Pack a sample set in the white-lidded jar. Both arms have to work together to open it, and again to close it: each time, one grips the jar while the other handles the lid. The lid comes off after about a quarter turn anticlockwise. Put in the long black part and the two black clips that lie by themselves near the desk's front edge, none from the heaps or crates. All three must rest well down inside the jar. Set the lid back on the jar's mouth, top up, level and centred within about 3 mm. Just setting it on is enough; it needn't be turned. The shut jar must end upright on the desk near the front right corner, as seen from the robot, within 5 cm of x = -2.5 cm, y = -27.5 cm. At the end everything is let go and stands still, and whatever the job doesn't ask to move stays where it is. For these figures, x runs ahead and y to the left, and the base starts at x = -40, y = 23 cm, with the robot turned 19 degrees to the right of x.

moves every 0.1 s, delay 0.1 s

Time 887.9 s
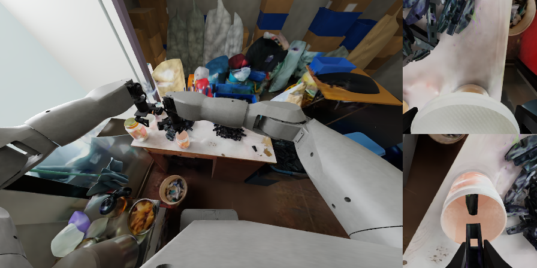C555 R465638352500600500457500590015e565577311 L420630366500600499485499401088e373567268 E500555

R500496501
R500496501
R500497501
hold
hold
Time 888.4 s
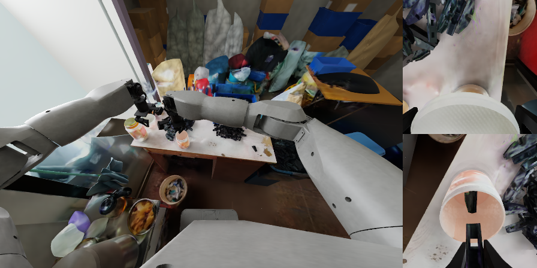C555 R465637353500600501457499590015e565577311 L419630366500600499485499401088e373567268 E500555

hold
R501510500
R502520500
R501529499
R502537497
R501539496
R499537497
R497529497
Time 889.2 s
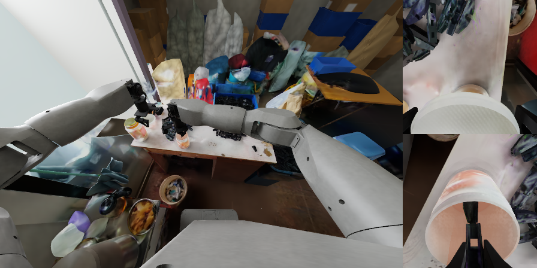C555 R467650354500600501458499591015e565583309 L419630366500600499485499401088e373567268 E500555

R496523496
R496517496
R497515498e495516493
R497510498e496513494
R497507495
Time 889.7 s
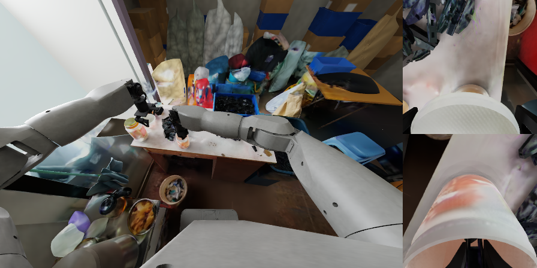C555 R467659354500600502458499591015e563589307 L419630366500600499485499401088e373567268 E500555

R497503495498499500514
R497500497499499500508
R496500498
R497500498
R498500498
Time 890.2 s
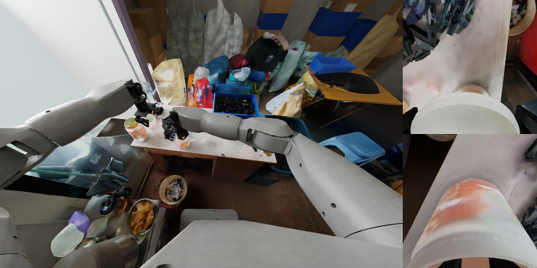C555 R467661353500600500458500591023e563591306 L419630366500600499485499401088e373567268 E500555

hold
hold
R500488500
R500475499
R500464501
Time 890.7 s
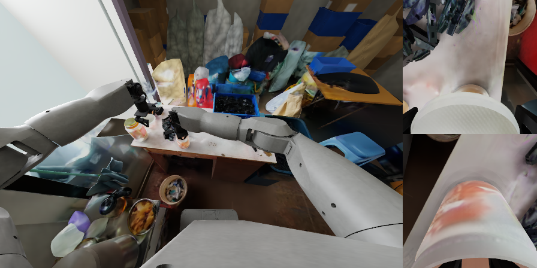C555 R466658352501600499457501590023e563589306 L419630366500600499485499401088e373567268 E500555

R501459504
R511468503501501501500
R519478500501501502500
R535488496501503507515
R547496493501505512515
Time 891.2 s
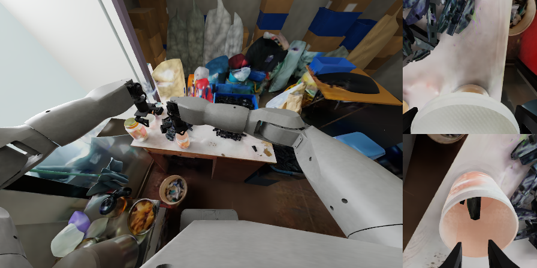C555 R469643351497600501457498590029e572584308 L419630366500600499485499401088e373567268 E500555

R555500491501507516509e581529476
R562504489502509518500e587535465
R567505486503511520500e593542452
R572505483505513523500e597546439
R580507482507516525500e601549423
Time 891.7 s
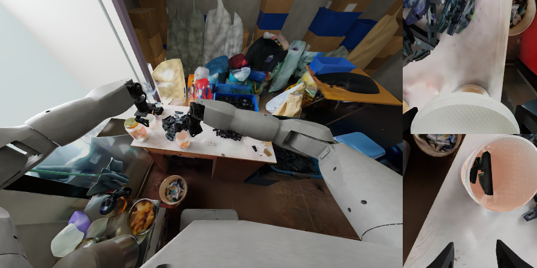C555 R485641349477597505465487593038e596593300 L419630366500600499485499401088e373567268 E500555

R588509480509519526500e604549407
R593510478511522527500e603548393
R598511477512525527500e600543381
R601511476514528527500e596538372
R606511475515531527500e593532363
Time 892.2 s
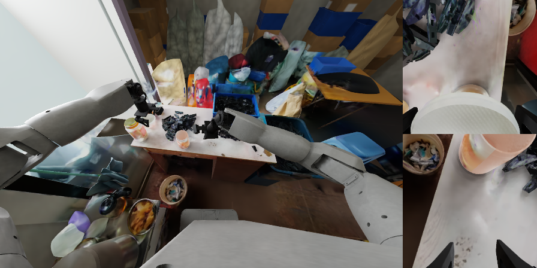C555 R502643346456588517485474595038e619605281 L419630366500600499485499401088e373567268 E500555

R611511474515536527500e589525356
R617511473516540527500e585518350
R623512471516544527500e581512344
R630513470515549527500e577505338
R638514468514554527500e572500334
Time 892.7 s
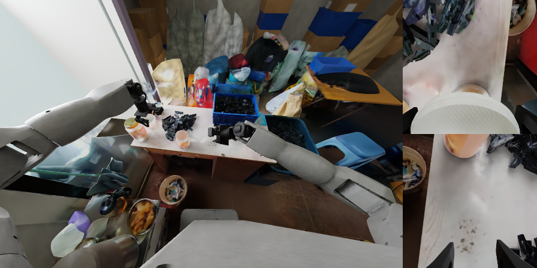C555 R517645343445577533508466594038e632613260 L419630366500600499485499401088e373567268 E500555

R646516467513559528500e566495330
R647517467511560527500e559492333
R645517467510560525500e553489340
R647518466508562525500e546487343
R645518466506561523500e541484350
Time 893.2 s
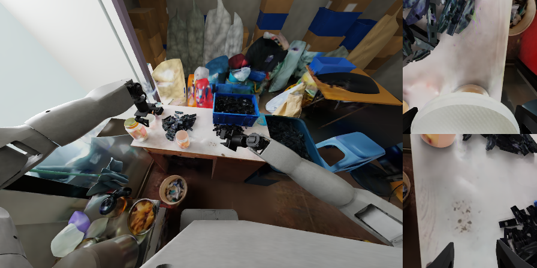C555 R530647341443566548533465588038e639617240 L419630366500600499485499401088e373567268 E500555

R649521466504563523500e534484352
R643521466502560522500e529483361
R649524466500563523500e522485361
R642526467499560521500e518487371
R650534465496563523500e509491369
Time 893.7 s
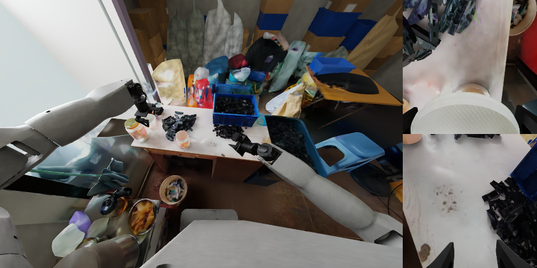C555 R548645342448558563558470576038e646615225 L423627369500600500484500401088e377563272 E500555

R659541463493567526500e499496368
R658548464491566527500e491500374
R657554466489566527500e483504382
R644558468489559524500e483504396
R631562470490552520500e484503411
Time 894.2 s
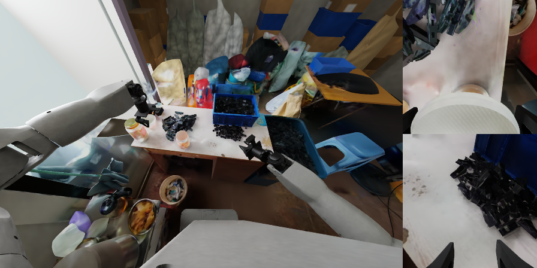C555 R567649340461552576583484553038e645617205 L423628369500600500484500401088e377564271 E500555

R614557471491544516500e488501426
R594549473492535512500e491499441
R569538476493525508500e494499456
R543526481495515504500e496498472
R515515489498505501500
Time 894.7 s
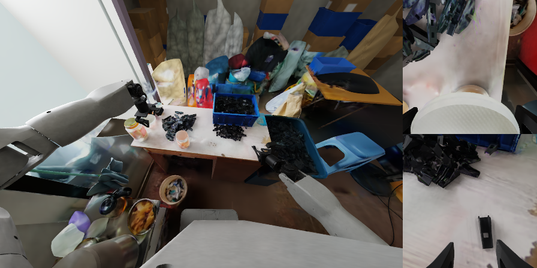C555 R595661334483554583598499521038e642617190 L423627369500600500484500401088e377563272 E500555

R498505497
hold
hold
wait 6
R499505510500496500500
R499510520500492500500
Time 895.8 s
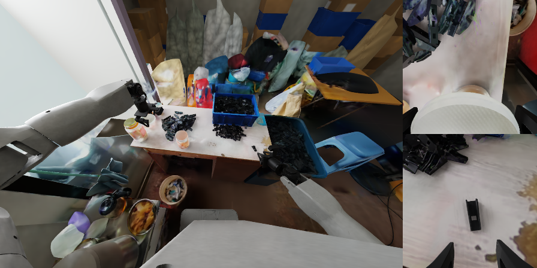C555 R595663333482554582598501521038e642617189 L423627369500600500484500401088e377563272 E500555

R501515527500492499495
R504515529500493498495 L500502500
R500514525501496499494 L500502500
R499514519
R500512513
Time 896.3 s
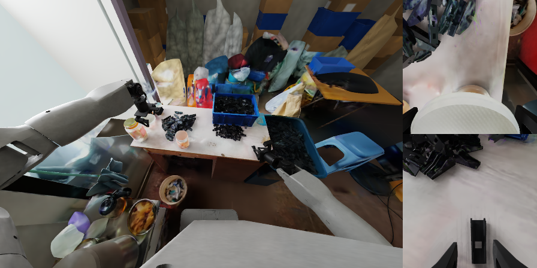C555 R594670344474554580595500531030e642618199 L423627369500600500484500401088e377563272 E500555

R498512508 L500502500
R499507504499500500495
R501503502500500500495 L500502500
R501502501500500500492
R502503500499501500492 L500502500
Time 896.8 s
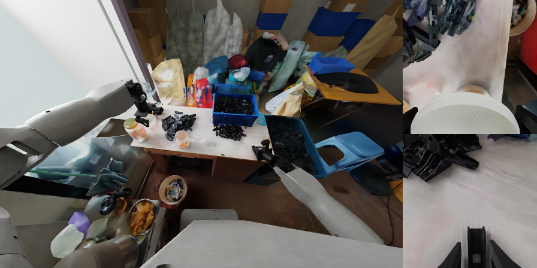C555 R593672346474554580595500531024e641620201 L423627369500600500484500401088e377563272 E500555

R502504500499501500492
R501504500500500500492
R501503500500500500494
R502503500499501500494
R501503500499500500495 L499502500
